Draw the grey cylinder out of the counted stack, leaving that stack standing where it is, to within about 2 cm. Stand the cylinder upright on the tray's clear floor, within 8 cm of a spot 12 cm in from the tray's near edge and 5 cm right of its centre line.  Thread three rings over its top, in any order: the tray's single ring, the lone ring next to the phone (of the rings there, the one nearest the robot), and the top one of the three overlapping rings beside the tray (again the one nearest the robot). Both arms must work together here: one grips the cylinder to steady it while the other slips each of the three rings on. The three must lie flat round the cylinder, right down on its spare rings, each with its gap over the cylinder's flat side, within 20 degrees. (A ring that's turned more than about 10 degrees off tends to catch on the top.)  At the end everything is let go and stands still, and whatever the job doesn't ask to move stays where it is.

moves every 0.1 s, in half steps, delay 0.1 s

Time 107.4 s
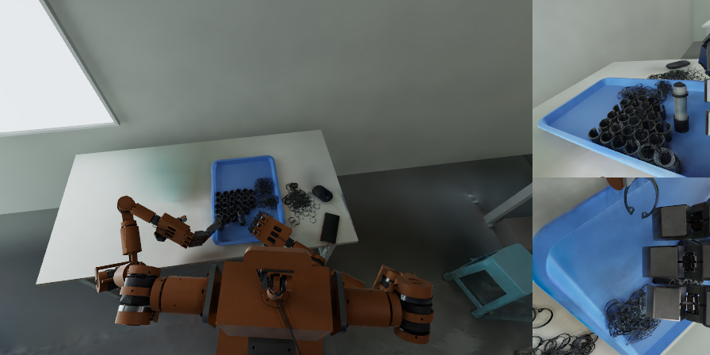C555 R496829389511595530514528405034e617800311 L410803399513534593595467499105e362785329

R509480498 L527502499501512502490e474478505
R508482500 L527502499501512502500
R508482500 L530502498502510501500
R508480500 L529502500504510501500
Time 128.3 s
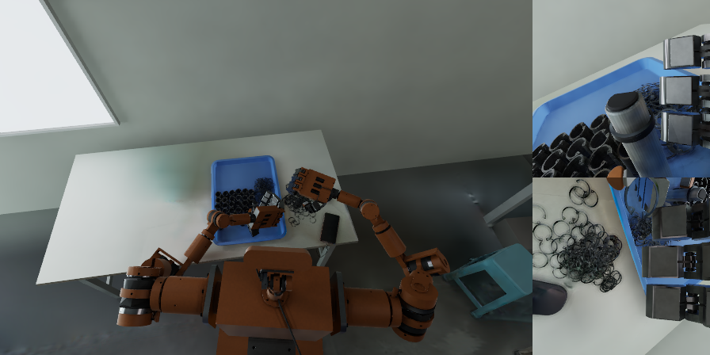C555 R541788419510599512525509404033e644778333 L484828429442524577575480563051e402794332

L500504500503536503500
L501504498503536503500
L501504498503536503500
L500502500502522501500
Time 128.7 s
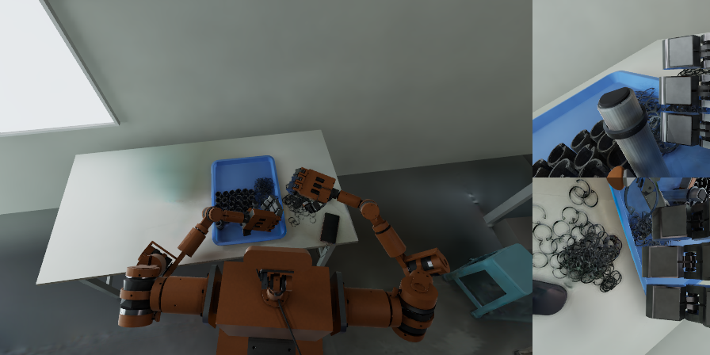C555 R541788419510599512525509404033e644778333 L484830429464520591590480540051e395791338

L502502501502518501500
L502504499504526501500
L502502499504524501500
L500502500504524501500
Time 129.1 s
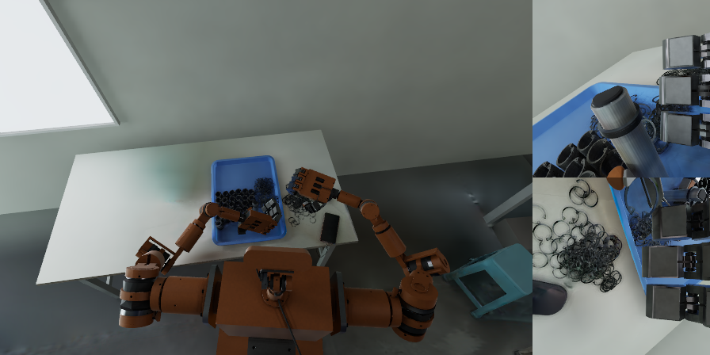C555 R541788419510599512525509404033e644778333 L485830428480518596595481523051e393788342

L500502500504530499500
L500502500502522499500
L501502498502520499500
L502504499504528499500
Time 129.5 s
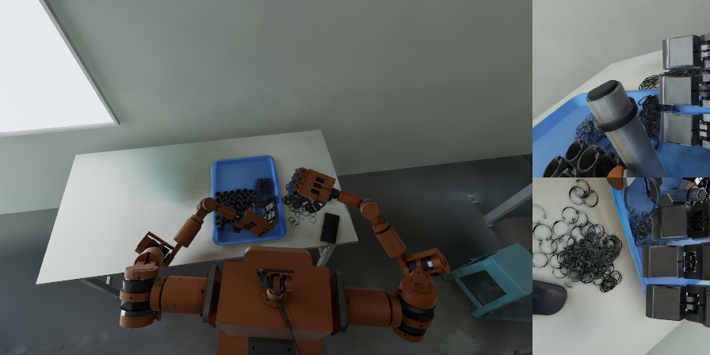C555 R541788419510599512525509404033e644778333 L485831428498515599598480505051e393785346

L500502500504522501500
L500500500504522501500
L502502501504530499500
L500502500502522499500
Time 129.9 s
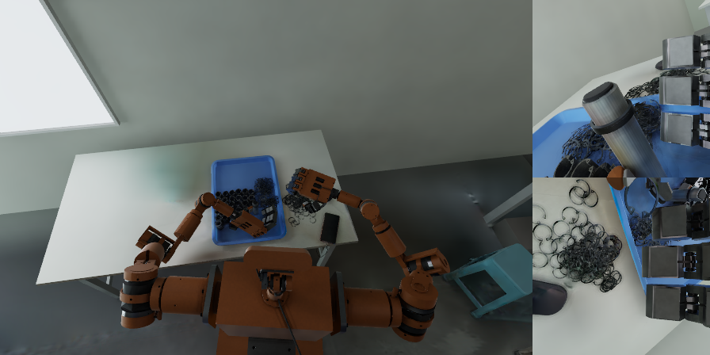C555 R541788419510599512525509404033e644778333 L485832428516512598597480486051e394781351

L500500500500508500500
hold
hold
hold
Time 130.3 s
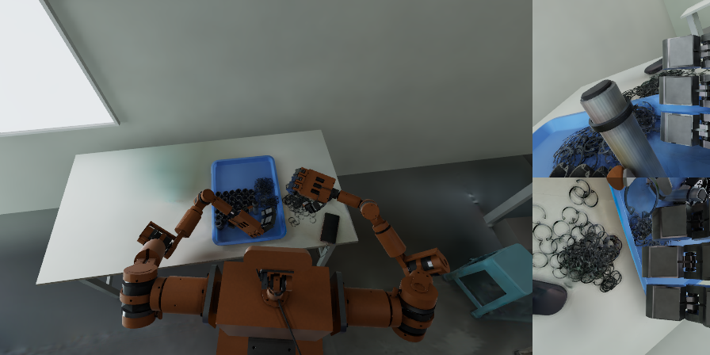C555 R541788419510599512525509404033e644778333 L485832428523511597596480479051e396779354

hold
L498494506
L497488512
L500492508500500500485
L502498501500500500485
L502500499500500500496
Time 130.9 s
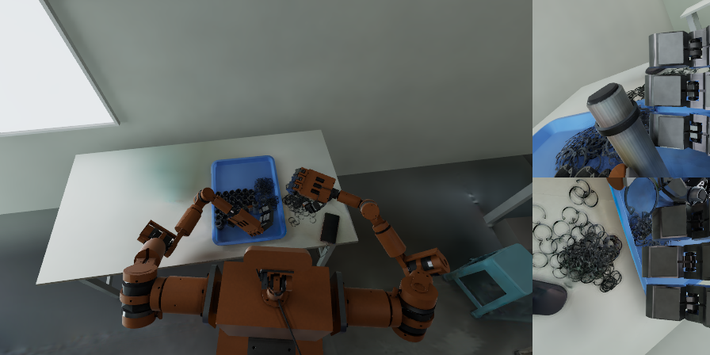C555 R541788419510599512525509404033e644778333 L485831429523511597596480479035e396778355

L502500499502500501492
L502500501
L502500501500500500495
hold
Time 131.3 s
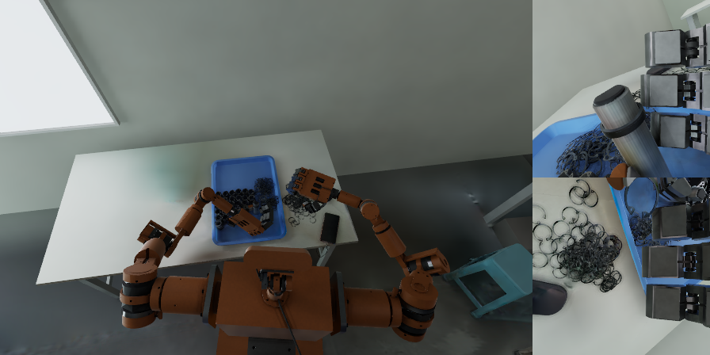C555 R541788419510599512525509404033e644778333 L485830429523511597596480479027e396778355

hold
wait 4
R489500503
R477502506
R471502506
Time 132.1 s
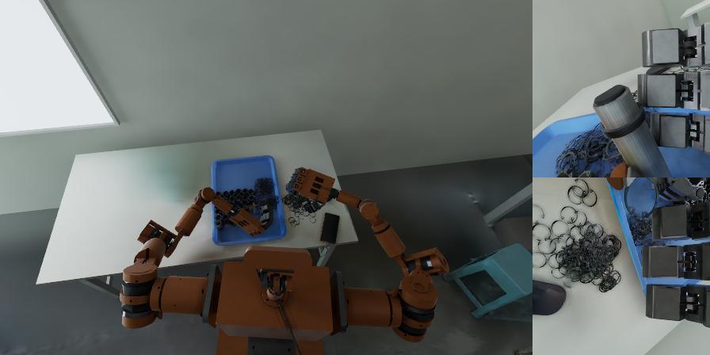C555 R540788419510599512525509404033e643778334 L485830429523511597596480479025e396778355

R471502506
R471500506498502499500
R471502506e469512508
R473502509e465514505
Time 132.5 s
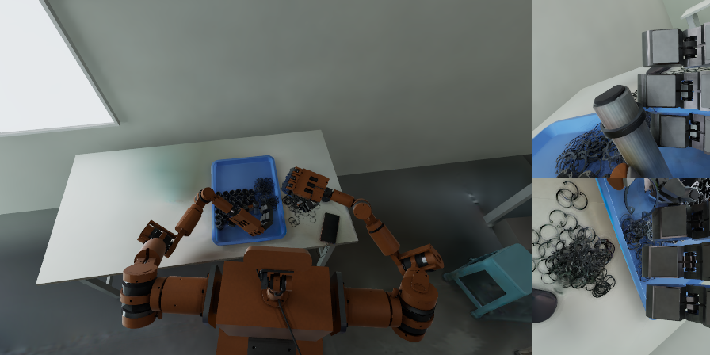C555 R534789420511599511524508403033e639778336 L485830429523511597596480479025e396778355

R476502505
R477502506500502500500
R474502505
R471502506
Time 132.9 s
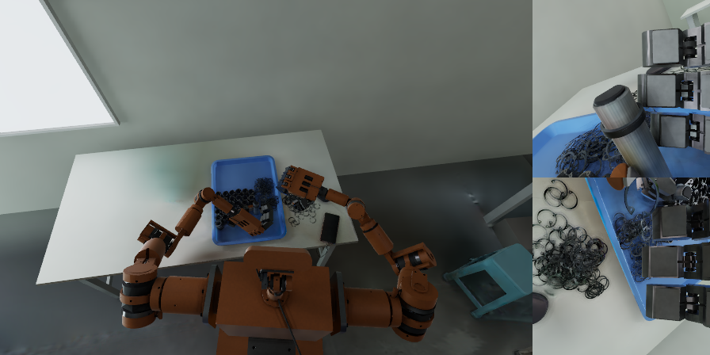C555 R529789421511599511523508403033e633780338 L485830429523511597596480479025e396778355

R471502506500502500500
R473500509e466512503
R473500509e464512502
R471500506500502500500
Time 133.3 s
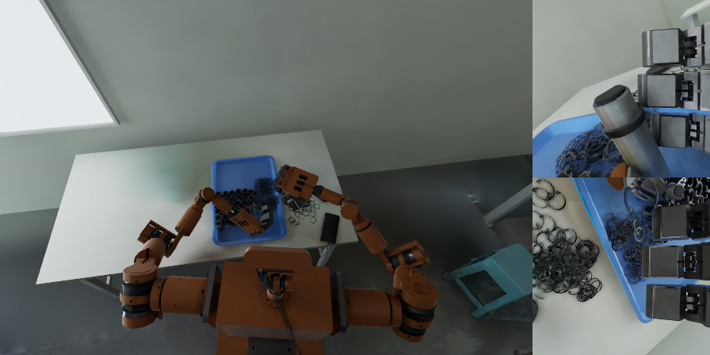C555 R523789423511599511522508403033e628781340 L485830429523511597596480479025e396778355

R476502504
R476502505
R474502505
R472504504500502500500
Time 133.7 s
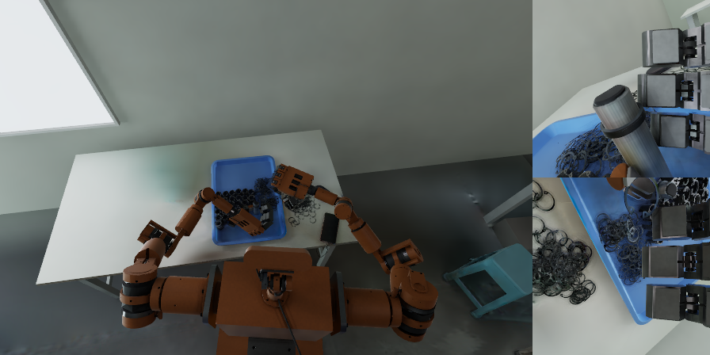C555 R518790424511599510521508403033e623782341 L485830429523511597596480479025e396778355

R473502507e465510500
R471502508e463508500
R469500506
R471500506500502500500
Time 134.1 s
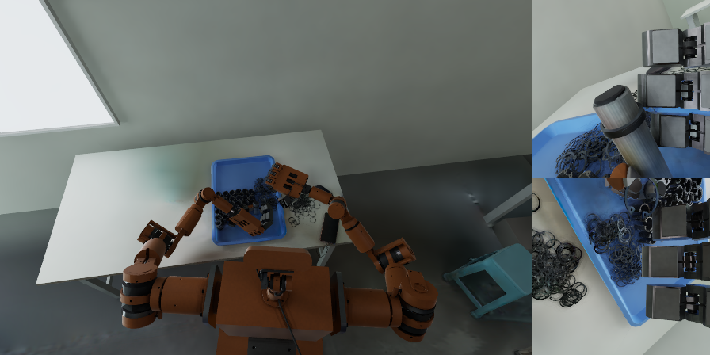C555 R512790426511599510520508402033e617783341 L485830429523511597596480479025e396778355

R477502506
R478502504
R474504503
R470504504e465506498
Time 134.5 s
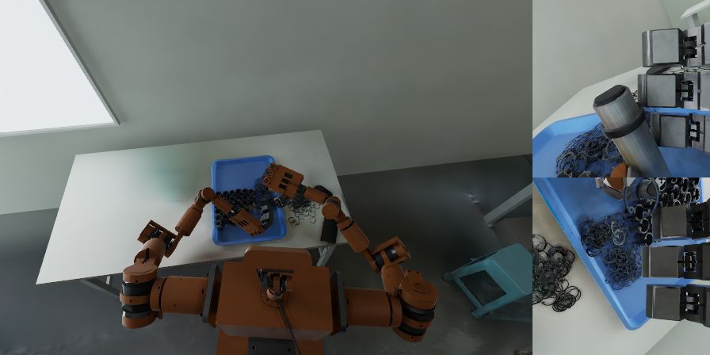C555 R507791426511599510519508402033e612783342 L485830429523511597596480479025e396778355

R472504504500502500500e464506496
R470502504
R472506504
R472504504
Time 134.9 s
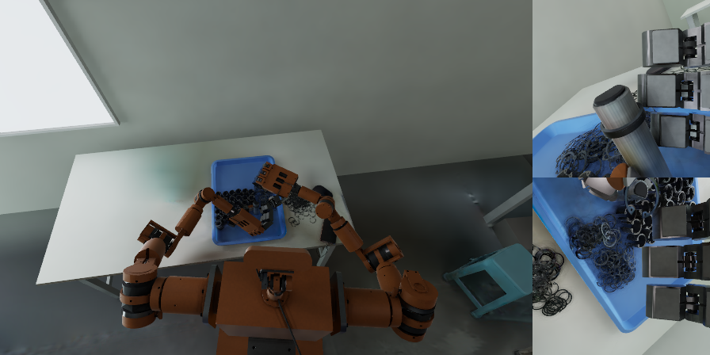C555 R501792428511599510518508402033e606783343 L485830429523511597596480479025e396778355

R476504504
R477504502
R475508501e471504494
R473508501e469504493
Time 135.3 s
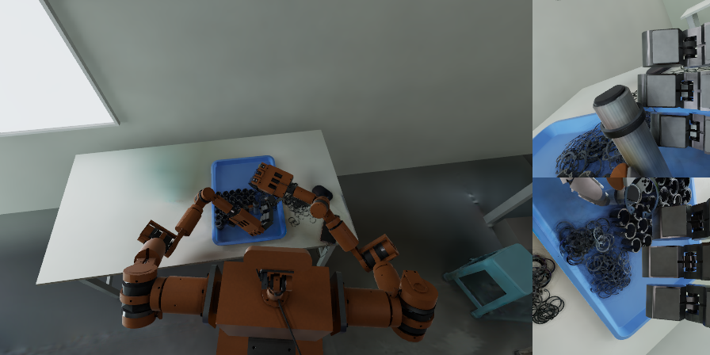C555 R496793428511599510518508402034e602783343 L485830429523511597596480479025e396778355

R471506500
R471508500
R470508502
R475508501
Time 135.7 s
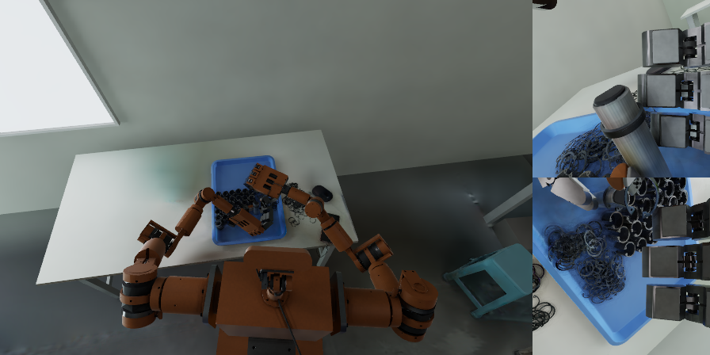C555 R490795428511599510518508402034e596783343 L485830429523511597596480479025e396778355

R479506500
R485512500
R492516500
R496518501
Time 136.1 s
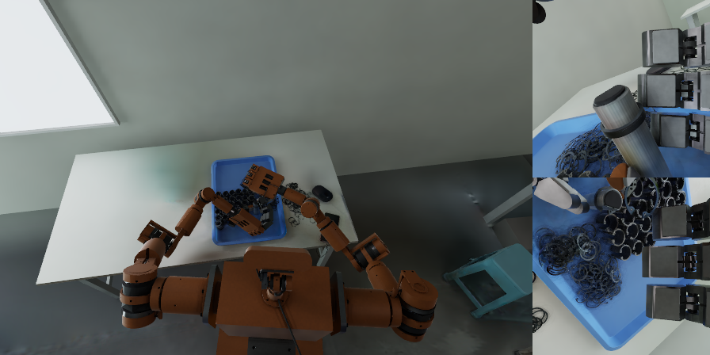C555 R487797429512599510518508402034e593782343 L485830429523511597596480479025e396778355

R496516501
R496514499
R498512499
R498512499
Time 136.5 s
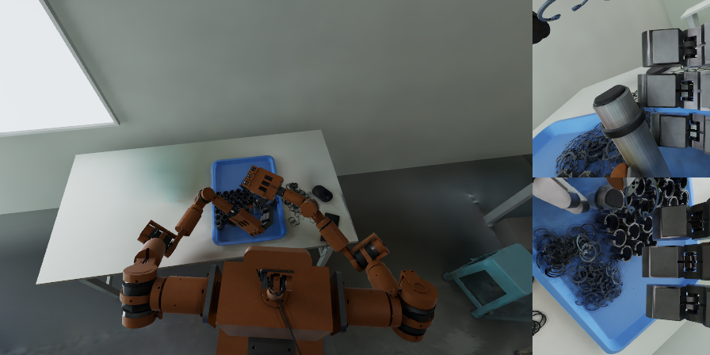C555 R486800429512599511518508402034e593782343 L485830429523511597596480479025e396778355

R496510499e492506491
R498510499
R498510499
R498508499
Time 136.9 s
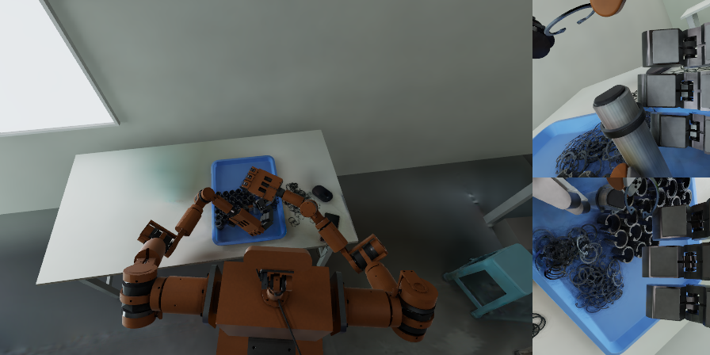C555 R486802429512599511518508402034e592783342 L485830429523511597596480479025e396778355

R498506499
R498506499
R498506499
R498506499
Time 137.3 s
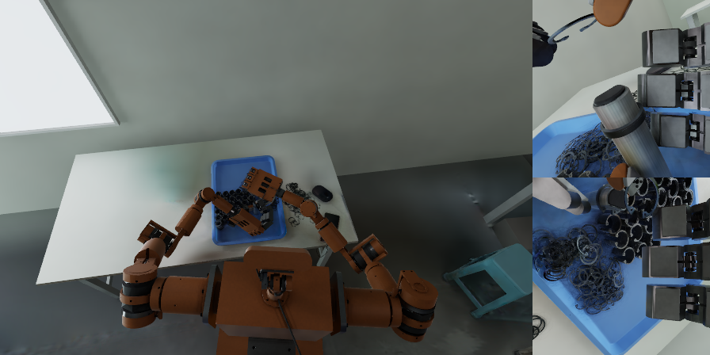C555 R485803429512599511518508402034e592783342 L485830429523511597596480479025e396778355

R498506499
R500506500
R500504500
R498504499
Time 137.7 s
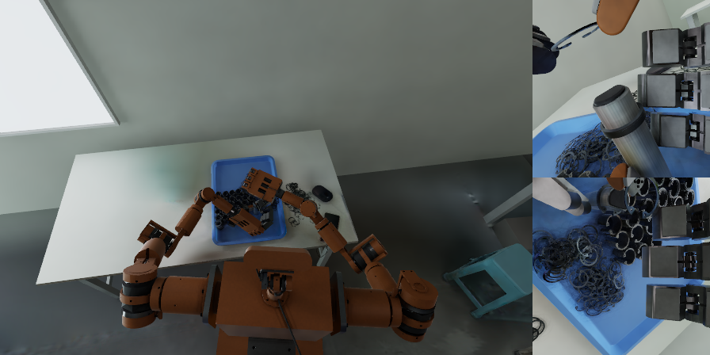C555 R485804429511599511518508402033e592783342 L485830429523511597596480479025e396778355

R498506499
R500506500
R500504500
R498504499
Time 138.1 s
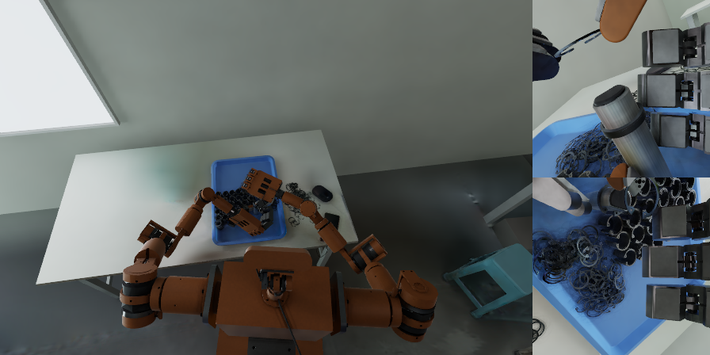C555 R485805429511599511518508402033e591783341 L485830429523511597596480479025e396778355

R498506499
hold
hold
hold
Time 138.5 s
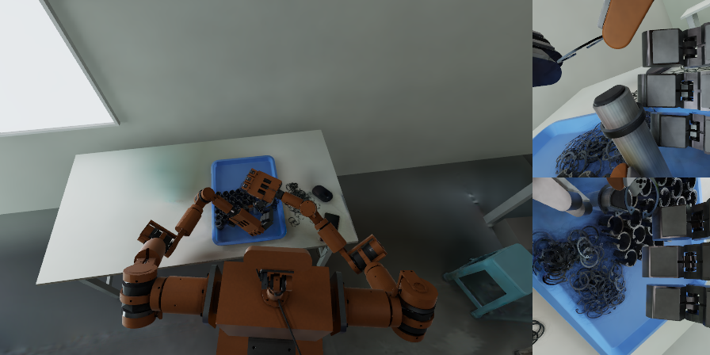C555 R485806429511599510518508402033e591783341 L485830429523511597596480479025e396778355

hold
R500504500
R502508501
R500510500
R500508500
R500508500
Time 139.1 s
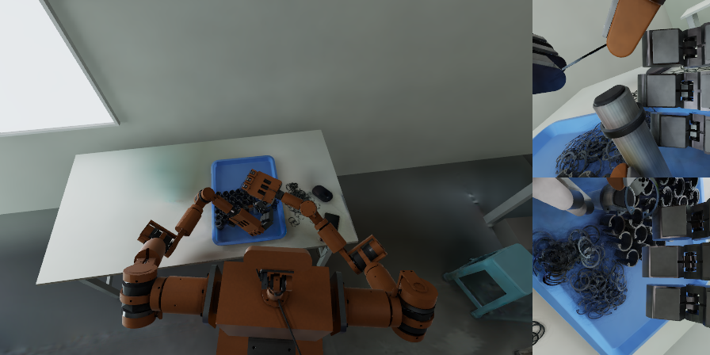C555 R485807429512599511518508402033e591783341 L485830429523511597596480479025e396778355

R500506500
R500506500
R500506500
R500506500
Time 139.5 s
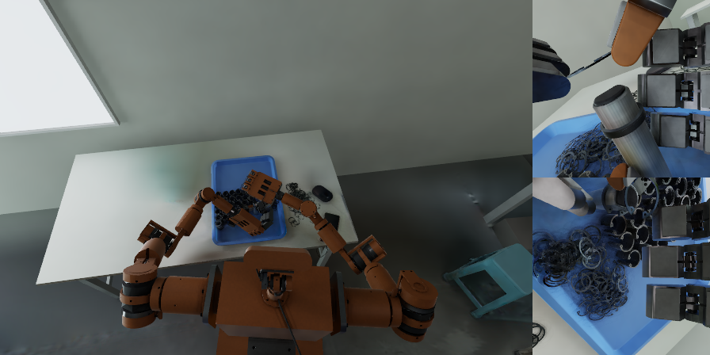C555 R485809429512599511518508402033e591783341 L485830429523511597596480479025e396778355

R501506498
R501504498
R500504500
R499504502
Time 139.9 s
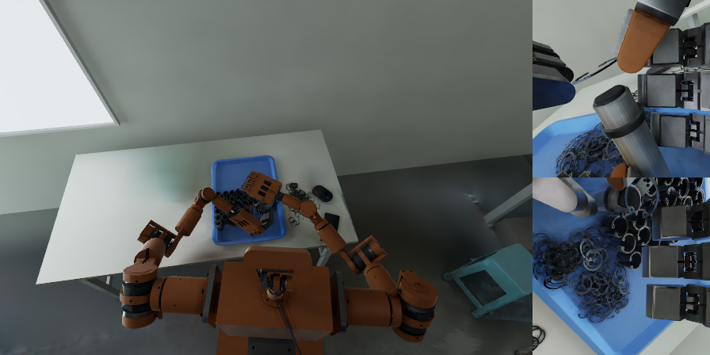C555 R485810429512599511518508402033e591784340 L485830429523511597596480479025e396778355

R502504501
R500504500
R500506500
R500506500
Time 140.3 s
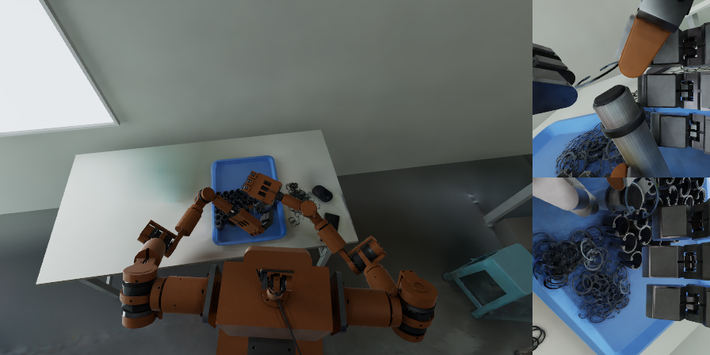C555 R485811430512599511518508402033e591784340 L485830429523511597596480479025e396778355

R500504500
hold
hold
hold
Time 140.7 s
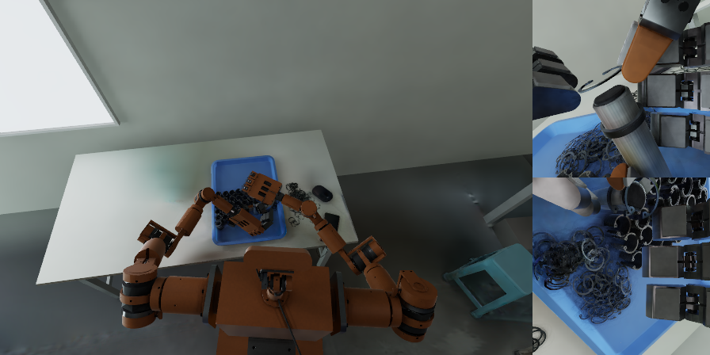C555 R485812430512599511518508402033e591784340 L485830429523511597596480479025e396778355

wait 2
R500502500
R500506500
R500506500
R501506498
R501504498
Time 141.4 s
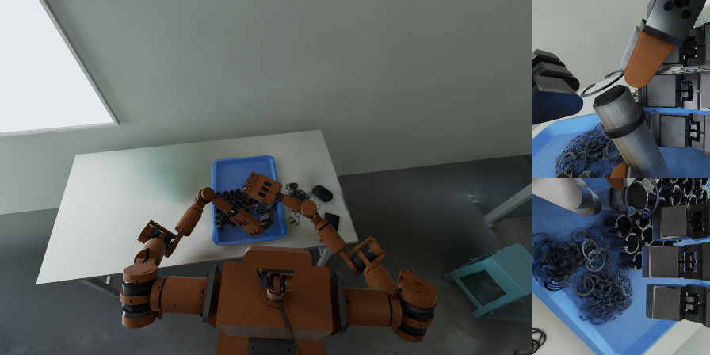C555 R485813429512599511518508402033e590784340 L485830429523511597596480479025e396778355

R500504500
R500506500
R500506500
hold
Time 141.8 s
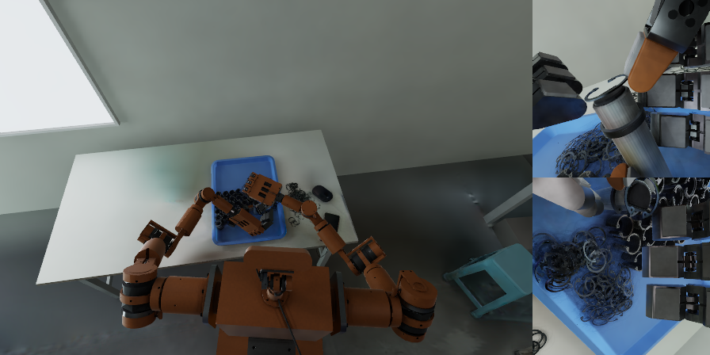C555 R485814429512599511518508402033e590784340 L485830429523511597596480479025e396778355

hold
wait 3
R502504501
R502504501
R500504500
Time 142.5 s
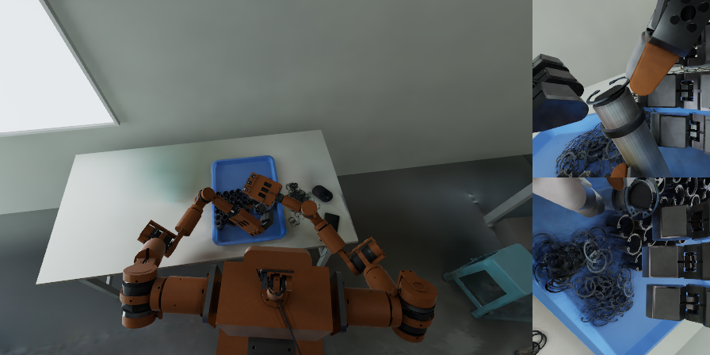C555 R485814429512599511518508402033e590784340 L485830429523511597596480479025e396778355

R500504500
R500506500
hold
hold
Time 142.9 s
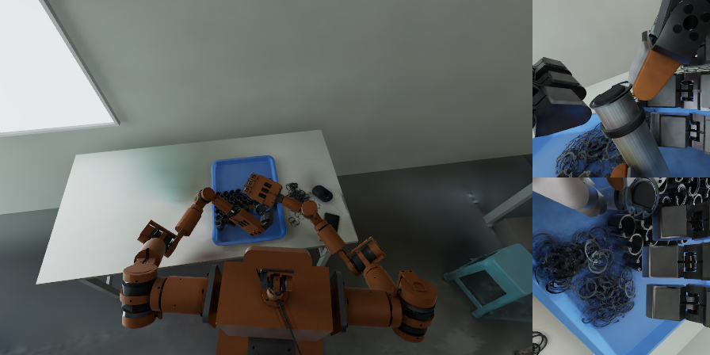C555 R485815430512599511518508402033e590784339 L485830429523511597596480479025e396778355

hold
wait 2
R500502500
R500504500
R500504500
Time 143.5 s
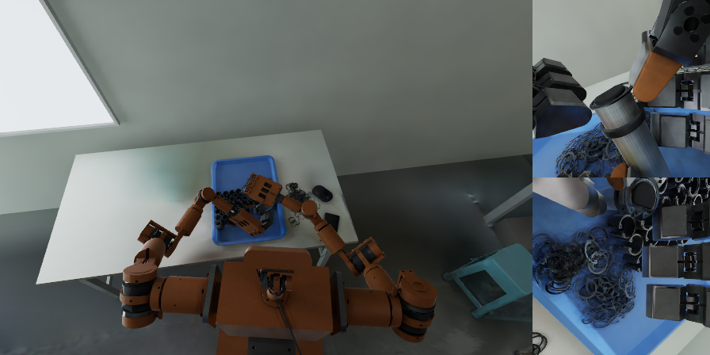C555 R485815430511599511518508402033e590784339 L485830429523511597596480479025e396778355

R500504500500502500510
R501504498500502500510
R501502496500500500511
R501502498500500500509
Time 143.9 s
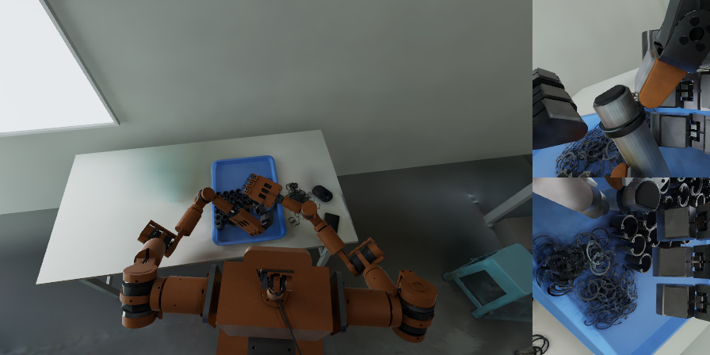C555 R485816429511599510517508402047e590785339 L485830429523511597596480479025e396778355

hold
hold
hold
hold
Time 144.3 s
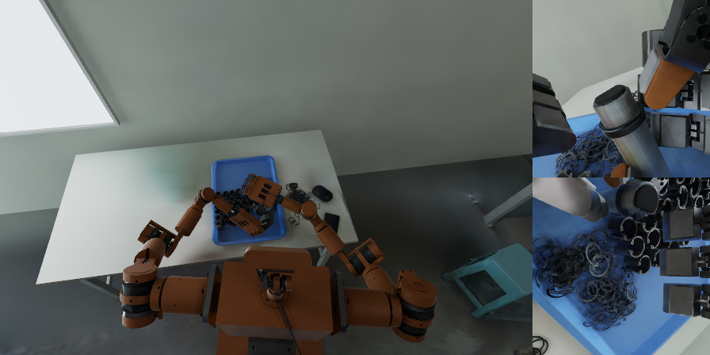C555 R485816429511599510518508402052e590785339 L485830429523511597596480479025e396778355

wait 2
R502458501
R502414501
R530412498
R557422498
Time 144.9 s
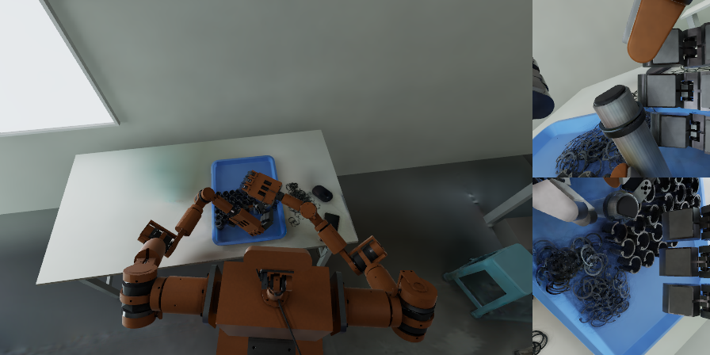C555 R485805428510599509518507402052e593784340 L485830429523511597596480479025e396778355

R554458499
R538484498
R530492498
R528492496
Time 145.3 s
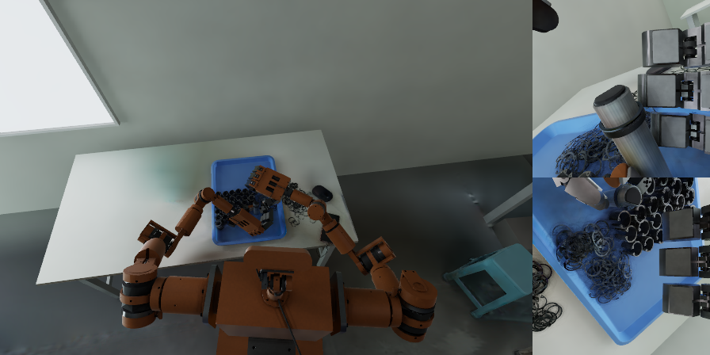C555 R495797427511599510518508402052e600785340 L485830429523511597596480479025e396778355

R528492498
R528492496
R528490496
R519494499
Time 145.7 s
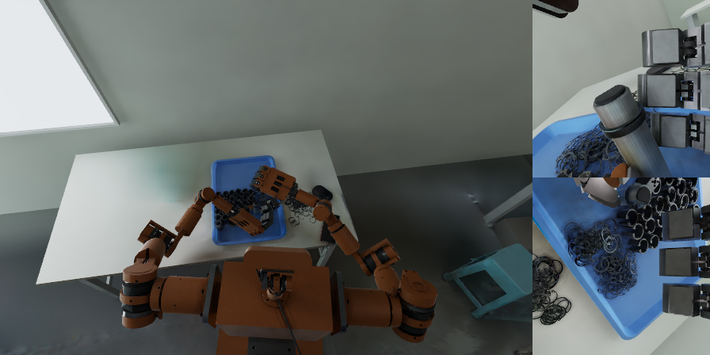C555 R500795426511599510518508402052e604786339 L485830429523511597596480479025e396778355

R520500497
R524504495501498498500
R529506494501496498500
R529504494
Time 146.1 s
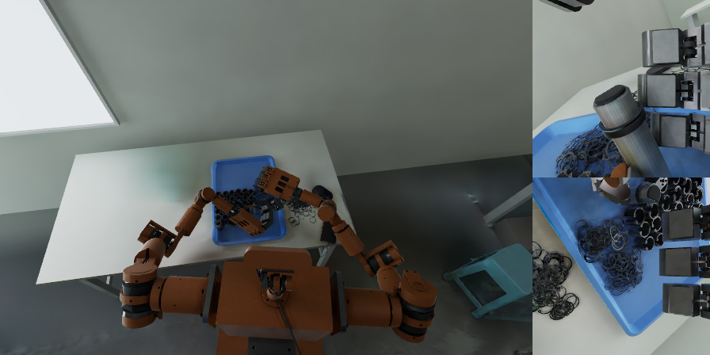C555 R505795425512599510519508402052e608786339 L485830429523511597596480479025e396778355

R527504491501496498500
R529504494
R527502493
R525508493501496498509
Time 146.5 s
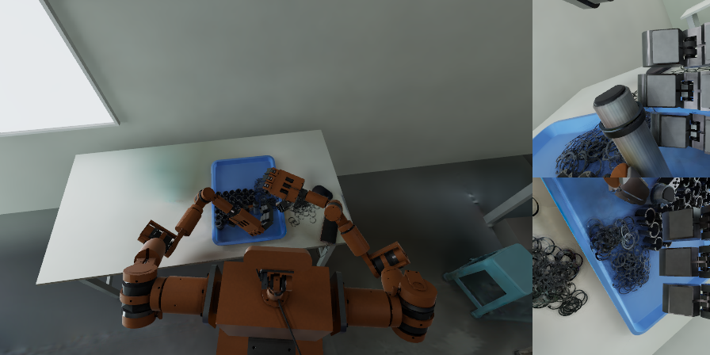C555 R511796424513599511521508403052e613786338 L485830429523511597596480479025e396778355

R523514492501494496509
R523516492499494496500e510502493
R523516492501496496500e509504492
R521518491501496496500
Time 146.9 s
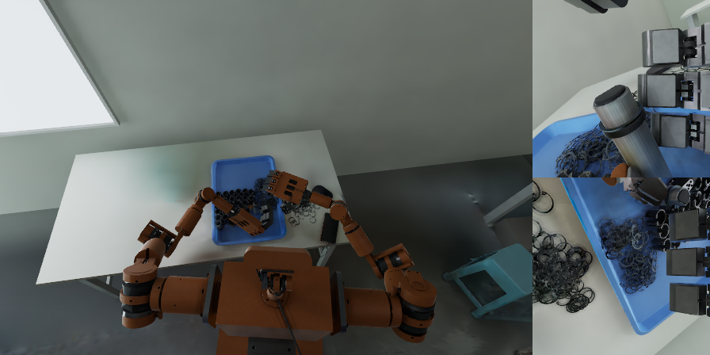C555 R515798422515598513525509403061e616786337 L485830429523511597596480479025e396778355

R523518492501494496500
R523516492499494496500
R514510494
R516510494501498498507
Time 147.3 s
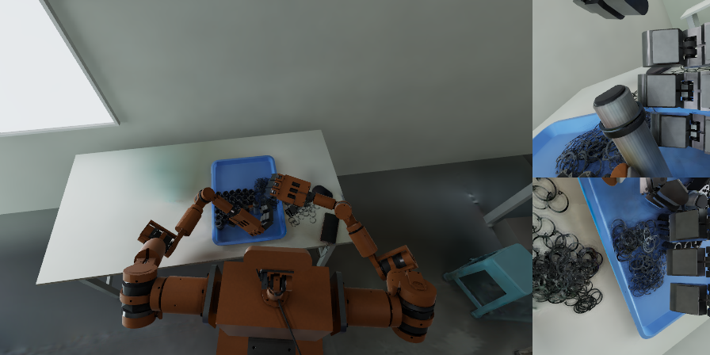C555 R520802421517598514528508404061e620787336 L485830429523511597596480479025e396778355

R519514493501496498507
R523518492501494496500
R523516492501494496500
R523516492501496496500
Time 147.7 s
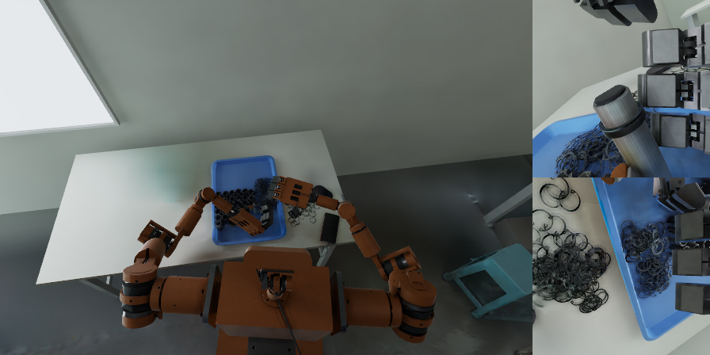C555 R523804419519597515532509406067e622787335 L485830429523511597596480479025e396778355

R521516491501496496500
R523518492501494496500
R514510494
R514510494499498498507
